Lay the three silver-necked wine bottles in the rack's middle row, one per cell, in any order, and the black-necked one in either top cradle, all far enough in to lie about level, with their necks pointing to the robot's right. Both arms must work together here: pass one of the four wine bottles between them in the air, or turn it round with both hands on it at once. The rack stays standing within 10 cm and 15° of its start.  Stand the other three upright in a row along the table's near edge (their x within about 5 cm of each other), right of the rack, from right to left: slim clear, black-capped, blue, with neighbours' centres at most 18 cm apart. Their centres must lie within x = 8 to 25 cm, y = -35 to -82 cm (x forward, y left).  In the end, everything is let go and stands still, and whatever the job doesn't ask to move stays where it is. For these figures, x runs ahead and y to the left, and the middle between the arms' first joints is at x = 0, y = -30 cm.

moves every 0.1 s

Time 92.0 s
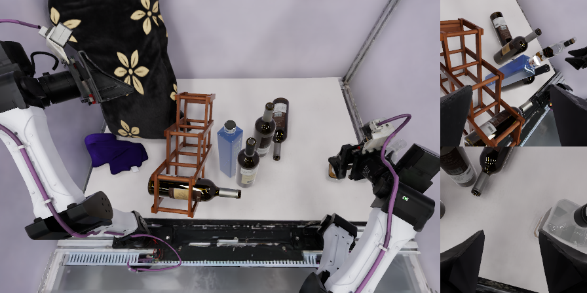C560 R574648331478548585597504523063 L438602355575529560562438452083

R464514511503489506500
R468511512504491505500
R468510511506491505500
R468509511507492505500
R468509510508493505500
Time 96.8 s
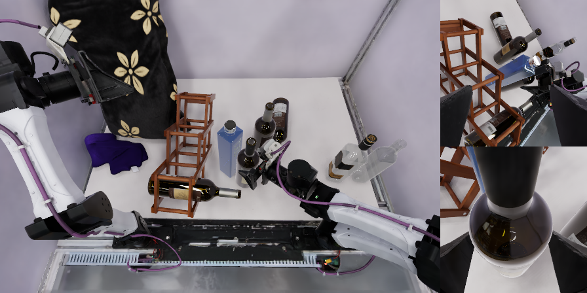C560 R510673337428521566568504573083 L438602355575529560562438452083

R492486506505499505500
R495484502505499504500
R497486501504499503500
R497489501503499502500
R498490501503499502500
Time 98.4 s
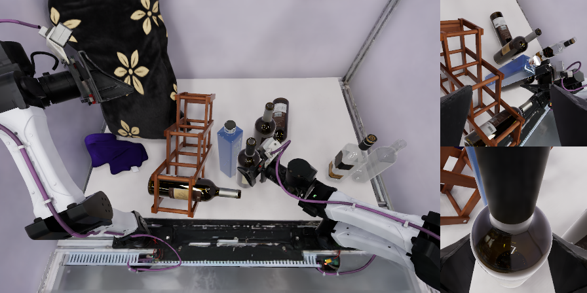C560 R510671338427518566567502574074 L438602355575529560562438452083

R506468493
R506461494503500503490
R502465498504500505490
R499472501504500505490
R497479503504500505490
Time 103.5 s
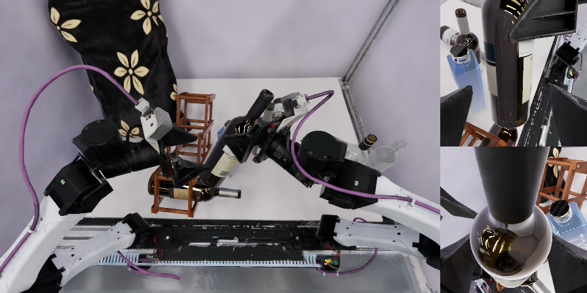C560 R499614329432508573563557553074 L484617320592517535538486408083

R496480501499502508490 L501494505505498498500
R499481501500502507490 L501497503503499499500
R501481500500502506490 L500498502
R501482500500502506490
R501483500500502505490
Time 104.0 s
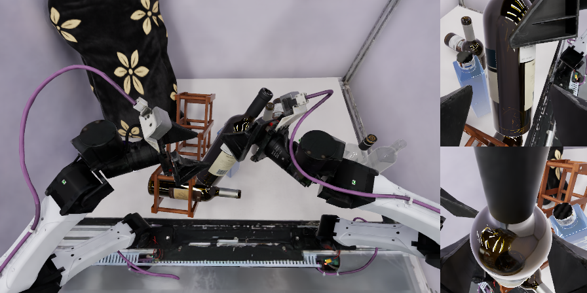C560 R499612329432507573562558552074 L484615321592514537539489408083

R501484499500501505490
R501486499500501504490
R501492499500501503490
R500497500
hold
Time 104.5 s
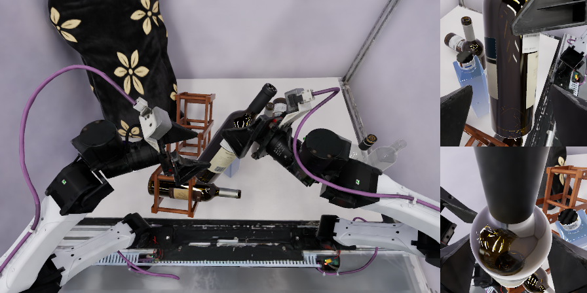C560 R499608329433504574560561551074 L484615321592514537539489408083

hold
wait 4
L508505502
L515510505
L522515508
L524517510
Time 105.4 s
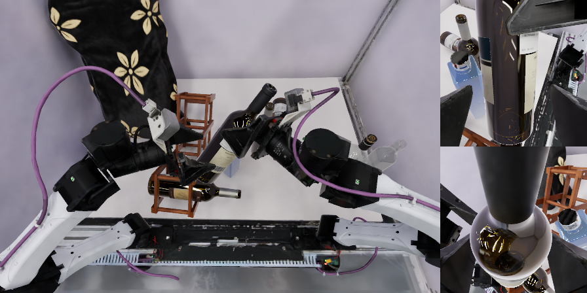C560 R499608329433504574561561551074 L488619321592516535537489408083

L518511510
L514505509502497498500
L512501507502497496500
L512502506502498497500
L510502505501498497500
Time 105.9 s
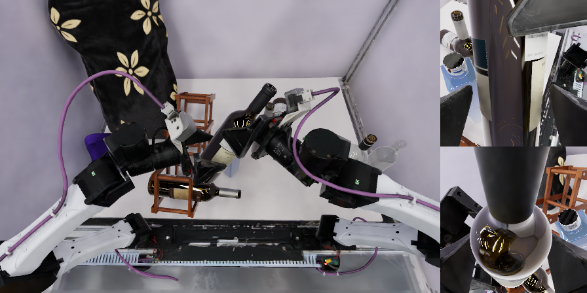C560 R499608329433504574560561551074 L493623324592517536538490408083

L509500505501498497500
L509502504
L509502504
L509503504
L509502503
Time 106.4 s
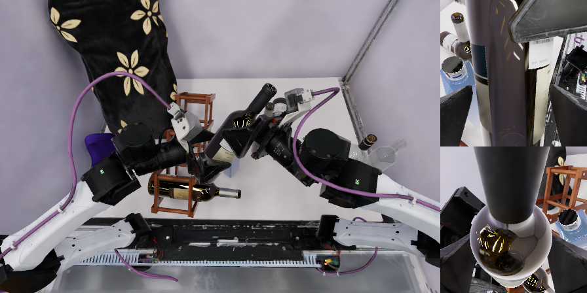C560 R499608329433504574560561551074 L496625325592516536538490408083

L506501502
L504500501
L502498500
L502497500
L502497499
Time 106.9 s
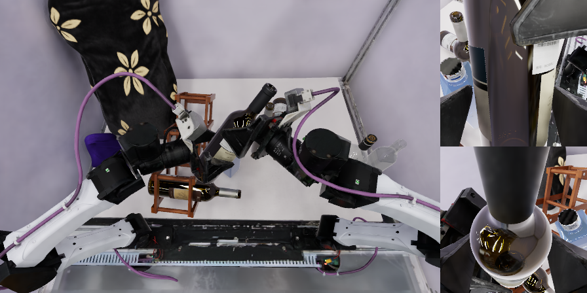C560 R499608329433504574560561551074 L498626326592516537538490408083

L501498499
L500498500
hold
L499499500500500499460
L500499500500500500460
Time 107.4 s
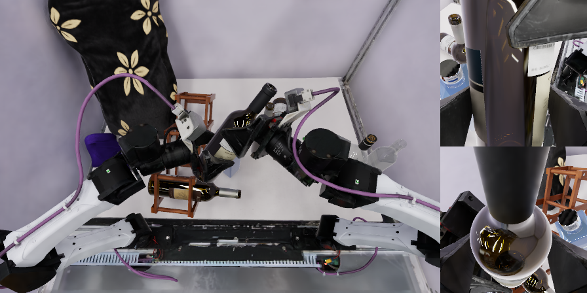C560 R499608329433504574561561551074 L498626325592515536538489408074

L499500501500500500460
L499500501500500501460
L499500501500500501460
hold
hold
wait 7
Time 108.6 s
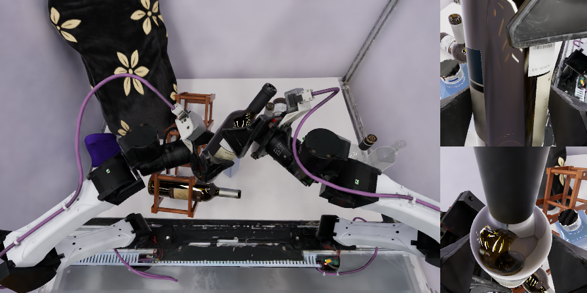C560 R499608329433504574560561551074 L498626325592515537538489408075

hold
R501502500
R501502500
R501502500
R500517500498499493514 L500493500502500497490
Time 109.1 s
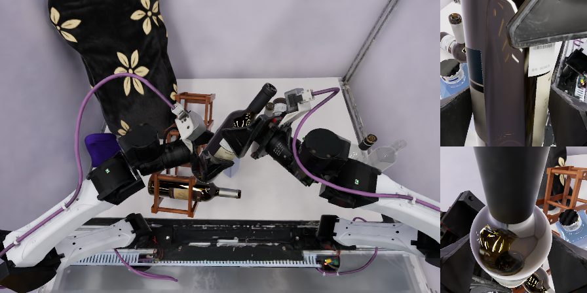C560 R499608329433503574560561551074 L498626325592515537538489408075

R500533500496499487510 L500485500504500495490
R500538500496500485510 L500482500505500494490
R507539491496499484500 L501471500508500490490
R514537483496499484500 L501462500510500487490
R525534473497500485500 L501460501510500487490
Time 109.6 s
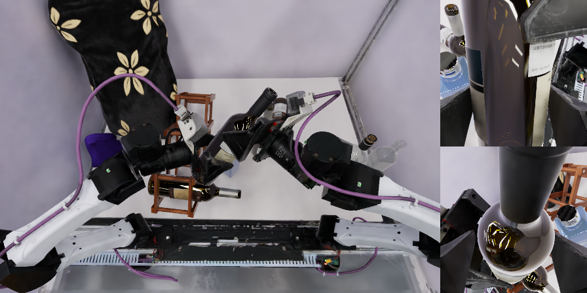C560 R500609327433504574560561552084 L498628325592519535538488408075

R530534466498500484500 L501460501510500486490
R525534474497501484500 L501460502510499487490
R531534488498501478500 L500461503510499487490
R537538503498503470500 L500460502510499487490
R539538506498502466500 L500460502510499487490
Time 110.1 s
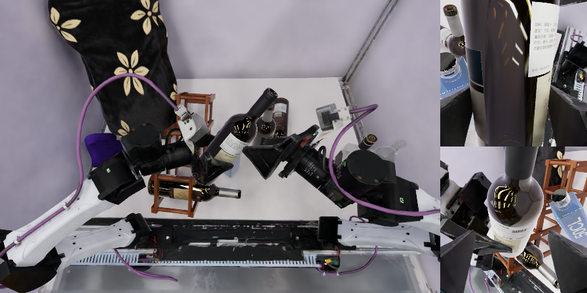C560 R512607318432504573561559553084 L498628325592519535538488408075

R541530511498501465500 L501460501510499487490
R539528513497499465500 L501461501510499487490
R541527516496498465500 L501462501510500487490
R527531507494496470500 L500466501509500488490
R519533507493494470500 L494472505507498493490
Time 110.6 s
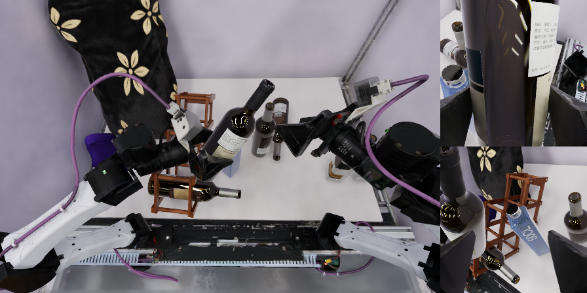C560 R529601327441510580575544549084 L497621325592510537538491408075

R513534511492493470500 L489481509505497497490
R521526522492496470500 L483489513503495502490
R516525515492496476500 L487499510501497504490
R514524511492493478500 L482507509499497508490
R514524511492492478500 L477512511497496511490
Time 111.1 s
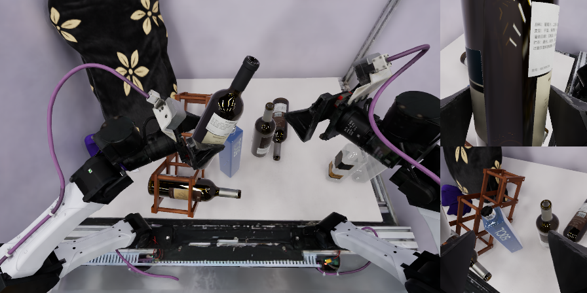C560 R536599336446519582583528548084 L491613331589505545545495411075

R523517520493496477500 L469513515497495513490
R516518514492496481500 L476513511497496511490
R511523513490494482500 L476515510496497512490
R513526512490494483500 L474517510495497513490
R520520516491496483500 L469517513494496515490
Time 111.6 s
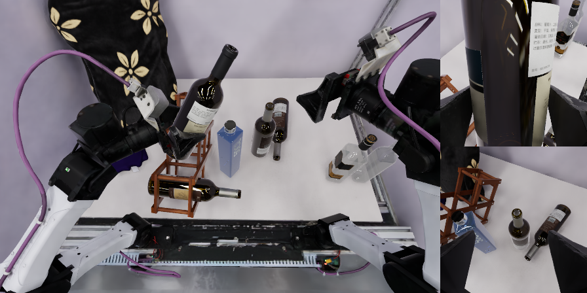C560 R544595346452523585588512546084 L478610338582512556556501417075

R520517513492497485500 L464516519494493515490
R513519509491495487500 L466519518493494516490
R509524506490495489500 L468522516492496515490
R506526502488496491500 L467523516491496515490
R502528498488496493500 L467522515491496514490
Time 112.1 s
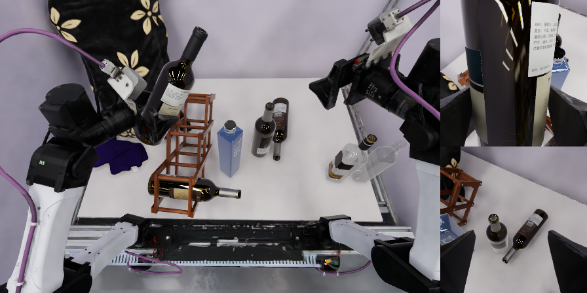C560 R550592352455524586589501546084 L460608347569521569569512428075

R500528495487497495500 L468521514491497512490
R500528494487497496500 L468519514491497511490
R500528495487498497500 L468518514491497511490
R500528495487498497500 L469516514492497510490
R500526495487499497500 L482518508492500507490
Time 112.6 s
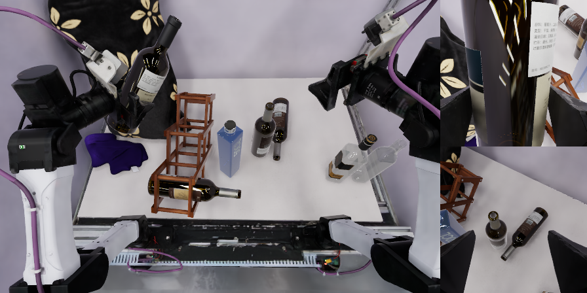C560 R550594352454527584588500548084 L443605355554529579576522439075

R500523495489499498500 L485520506492501505490
R501518495491500499500 L488520504491502504490
R501512494494500499500 L486517506492501503490
R501508495496500500500 L486516507492500503490
R500504497 L492518505492502502490
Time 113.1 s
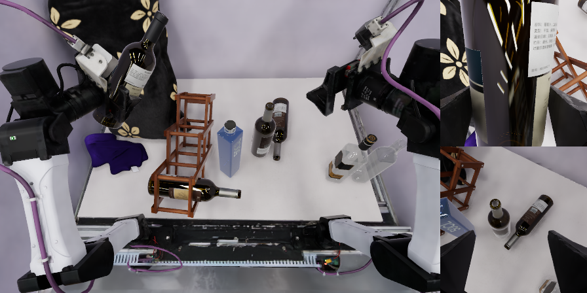C560 R550599351454535582587502548084 L435605359547532582578528444075

R500501498 L496518502491503501490
L497518501491503500490
L497518501491503499490
L498518502491503499490
L499519502491503499490
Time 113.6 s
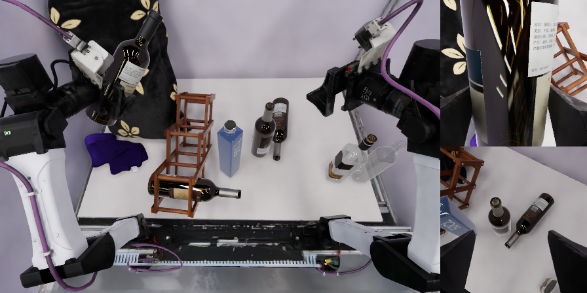C560 R550600351454536581587503548084 L431604360543533584579531447075

L499519502491504498490
L501519500491504498490
L503519499491504497490
L507519498491505497490
R500500502 L507519498491505497490
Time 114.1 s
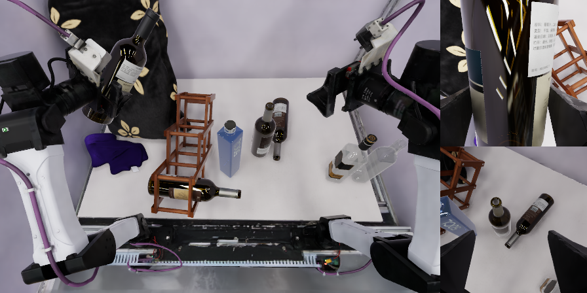C560 R550599350454535581587502548084 L429604361542534584579532448075

L507519498491505497490
L507519498491505496490
L506518498492504496490
L505514498494503497490
L504510498496502498490
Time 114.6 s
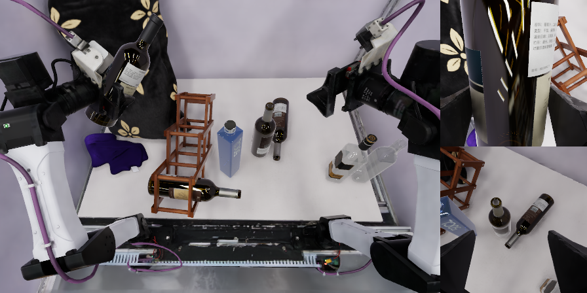C560 R550599350454535581587502549084 L430606361545537581578528444075

L502508499497501499490
L501507500
L500506501
L499503501
hold
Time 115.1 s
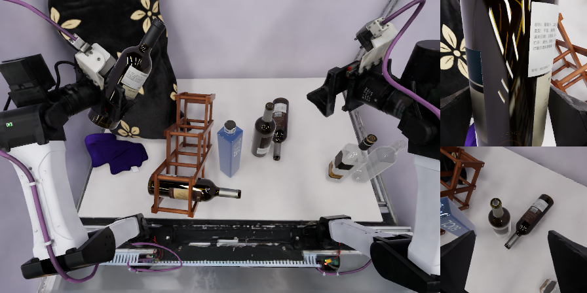C560 R550599350454535582587502548084 L431609361546539579578525442075

L499498500
L499498500
L499498500
L499498500
L500498500
hold
L499498500
L499498500
L499498500
R491510497497498498500 L499498500
R483519495494496496500 L499498500
R475530492491494493500
R473537491489494491500
R477539491488497490500
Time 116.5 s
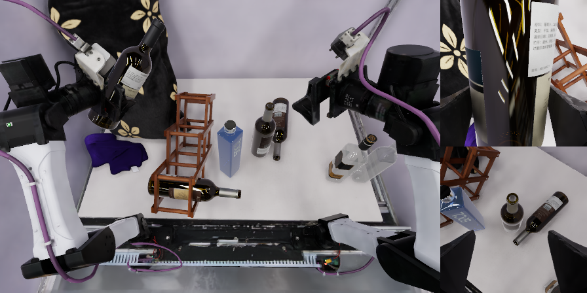C560 R541606348447542574582502558084 L431609361546539580578525442075

R479541492487498489500
R479542491487499489500
R479542491487498489500
R478543490487498489500
R478542490488499488500
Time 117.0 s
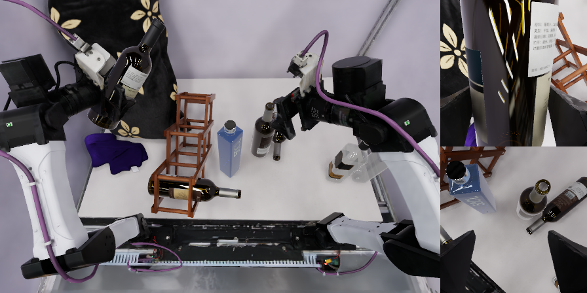C560 R529619344446557562576502565084 L431609361546540580578525443075

R477542489488498488500
R477541489488498488500
R478540490489499488500
R478540490489499488500
R487530491492500490500
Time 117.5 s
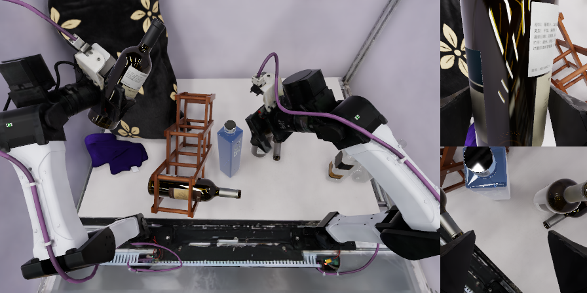C560 R517633340449571549571502571084 L431609361546539580578525443075

R489526493493500491500
R491523495494500491500
R489523494494499491500
R490522494495499491500
R494517495496500493500
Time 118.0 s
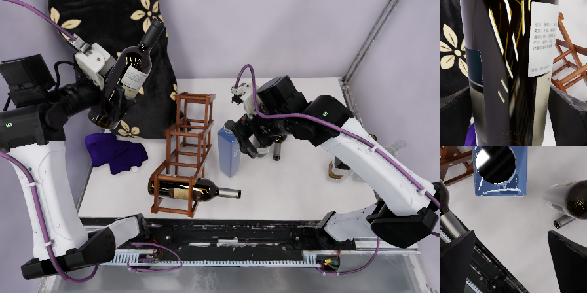C560 R510641339452577542569503573084 L431609361546539580578526443075

R497511495497500494500
R498509496498501494500
R498510497498500494500
R498508497498500494500
R498506498498500495500
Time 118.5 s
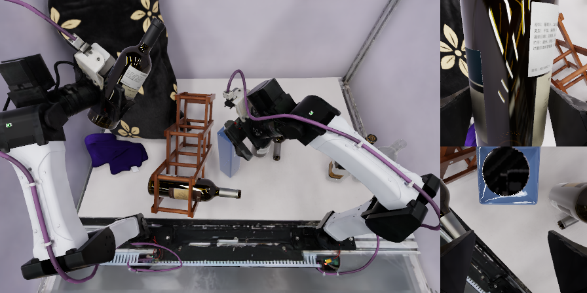C560 R508645339455581538568503574084 L431609361546539580578526443075

R498505497499500495500
R499502497499500496500
R501499496500500497500
R503497497501501497500
R503497496
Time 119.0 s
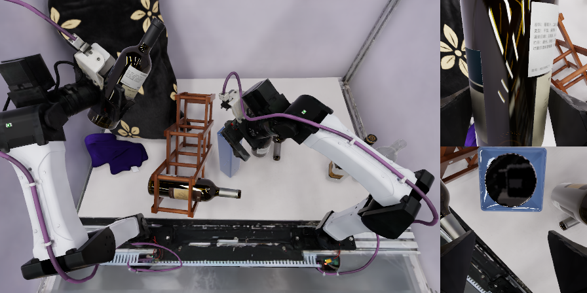C560 R506647339456582537567503574084 L431609361546539580578526443075

R504497496
R504497497
R504497498
R504498499
R502500499
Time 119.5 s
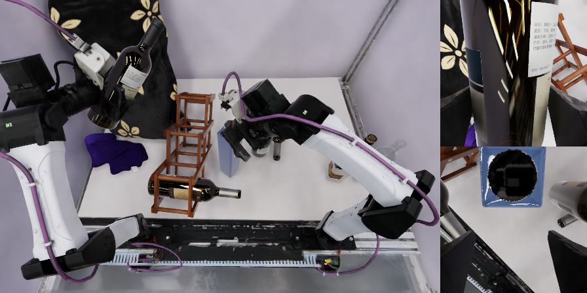C560 R507646339458582538568501574084 L431609361546539580578526443075

hold
hold
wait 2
R493504506
R486508512
R480511518
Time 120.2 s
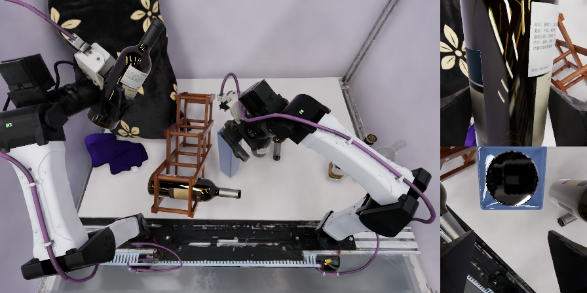C560 R506648340460584537568500573084 L431609361546539580578526443075

R475512521
R475509522
R476506521502500503500
R477504520503500504500
R478503519503500504500
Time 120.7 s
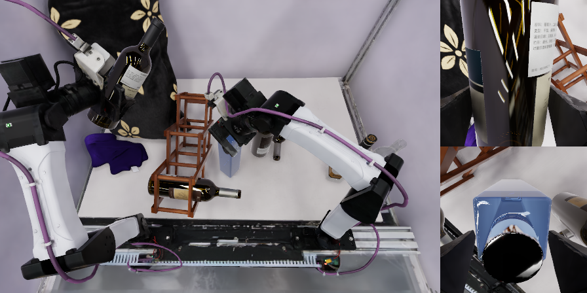C560 R498653346461585536568500573084 L431609361546539580578526443075

R484501514503500503500
R489498510502500503500
R493496506502500503500
R495495504502500503500
R496496504502500503500
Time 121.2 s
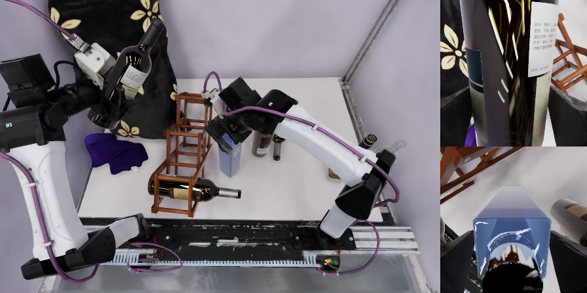C560 R496654348460584537568500573084 L431609361546539580578526443075

R496497504502500503500
R497497503
R498498502
R500499500500500501460
R501500499500500500460
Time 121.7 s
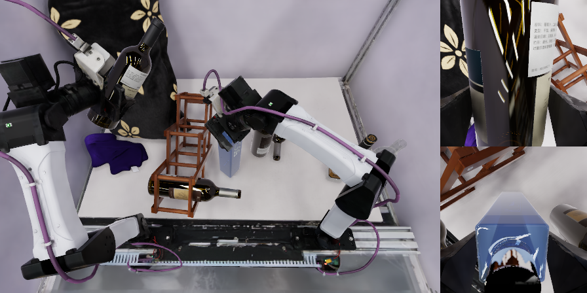C560 R495653349458582538568500573066 L431609361546539580578526443075

R502501499499500500460
R501501499499499500460
R501501499499499500460
R501501499500499499460
R501501499
R501501499
R502490499501500500490
R502480499502500502490
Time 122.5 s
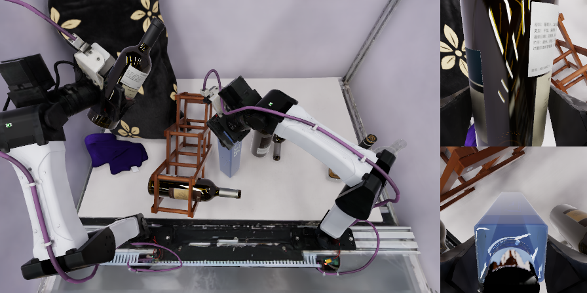C560 R495653349459583538568500573060 L431609361546539580578526443075

R502473499502500502490
R501465500503500504490
R496466503505500505490
R494472506505500506490
R493480506505500505490
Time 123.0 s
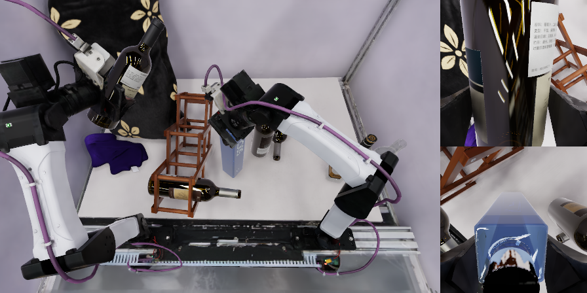C560 R497648347460584537568500573060 L431609361546539580578526443075

R494484506504500504490
R493484506504500505490
R492483507505500506490
R492482507505500506490
R493486505505499505490
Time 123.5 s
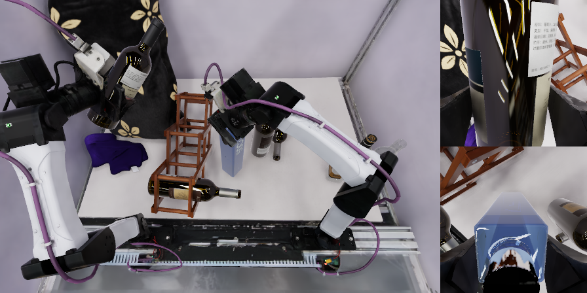C560 R496646348459583538568500573060 L431609361546539580578526443075

R495490505504500504490
R496495503502500503490
R498497502
R499498500
hold
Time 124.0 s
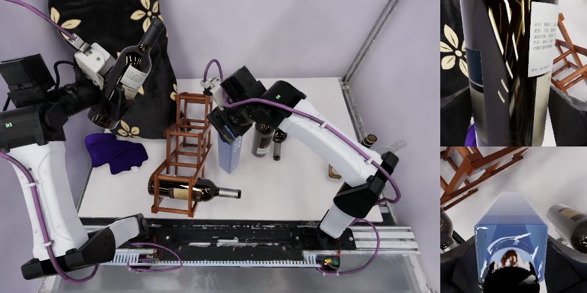C560 R495645349457581540568501573060 L431609361546539580578526443075

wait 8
R512494495499504499490
R522489491498508499490
R536487485497512498490
R546486479495515498490
R552489479495517497490
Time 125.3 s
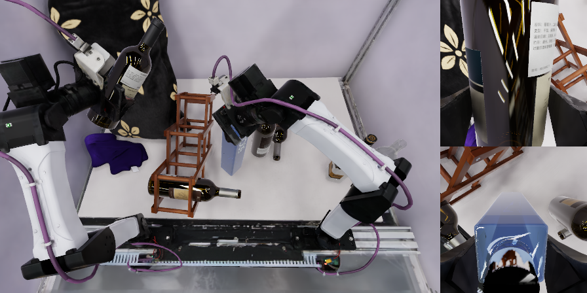C560 R501639345456580541573504569060 L431608361546539580578526443075

R557497480494518495490
R557507481492519494490
R556512482491518493490
R556513484491518493490
R556511487493518493490
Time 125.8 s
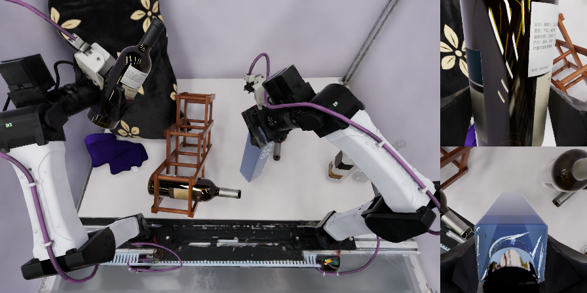C560 R519636340464582545584507554060 L431608361546539580578526443075

R556511488493517494490
R557512491494517494490
R557514493494517493490
R555515494494516493490
R553517497494515493490
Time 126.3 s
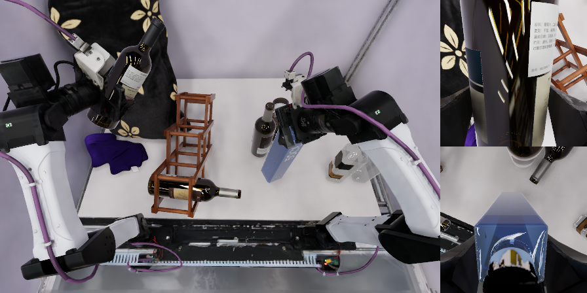C560 R538635339475582551594507535060 L431608361546539580578526443075

R552518499495514493490
R551519500495512493490
R549520501496511494490
R547520503497511495490
R544521505497510496490
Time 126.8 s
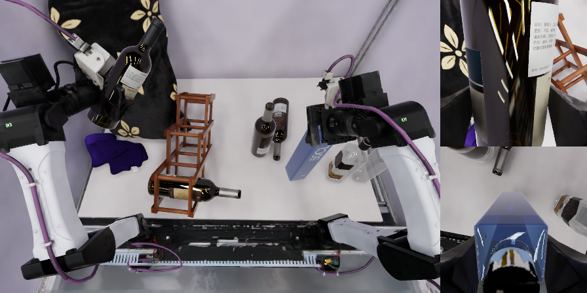C560 R559639341490582556599503513060 L431608361546539580578526443075

R538523508498509497490
R531524509499508497490
R525524509499506498490
R514519507499503499490
R507519506
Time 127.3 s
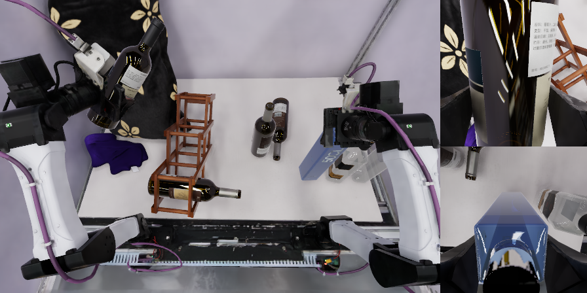C560 R571644342499582558600501500060 L431608361546539580578526443075

R501520506
R500522504
R500520503497499499490
R500515503497499499490
R500511503497499499490
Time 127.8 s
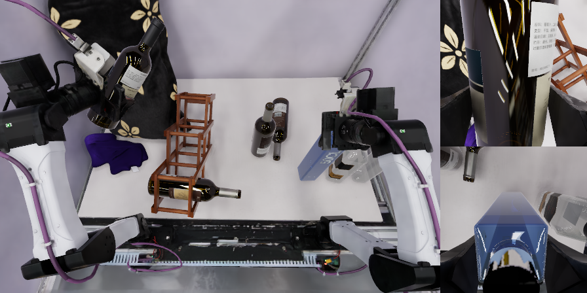C560 R570648343498581559600502500060 L431608361546539580578526443075

R501509503
R501510502497499499490
R501513502497499499490
R501516501496499499490
R501517501496499499490
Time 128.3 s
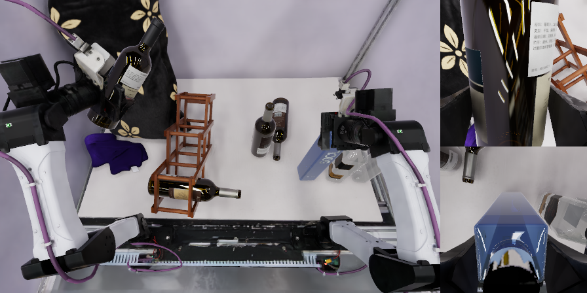C560 R571650343498581558600502501060 L431608361546539580578526443075

R500515500497499499490
R500514501
R500511501
R501508501
R501506501
